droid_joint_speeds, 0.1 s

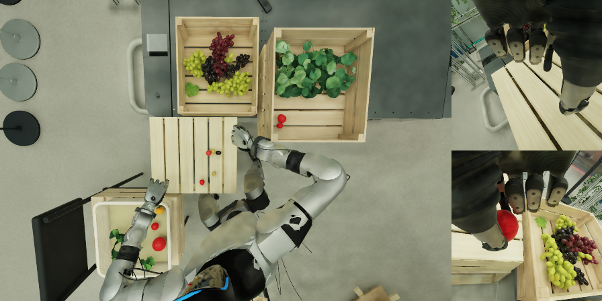R joints -22 -77 59 -15 -60 8 0, 205 -219 279, -8 -14 -99, 74 66 -15, 32, tips -20 71 141, -20 120 145, -20 81 88, -31 82 80, -48 89 77. L joints -46 78 -84 -2 55 -3 18, 213 188 253, -7 10 -99, 59 -80 -12, 53, tips 3 60 144, 2 129 144, 11 84 89, 24 88 82, 39 94 78. Camera 252 -172 987, -8 6 -99, -56 -83 0

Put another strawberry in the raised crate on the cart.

[0.11, -0.50, -0.12, 0.10, 0.35, -0.16, -0.31, 1.00, 0.000, 0.000, 0.000, 0.000, 0.000, 0.000, 0.000, 0.000, 0.000, 0.000, 0.000, 0.000, 0.000, 0.000, 0.000, 0.00, 0.00, 0.00, 0.00, 0.00, 0.00, 0.00, 0.34, 0.000, 0.000, 0.000, 0.000, 0.000, 0.000, 0.000, 0.000, 0.000, 0.000, 0.000, 0.000, 0.000, 0.000, 0.000]
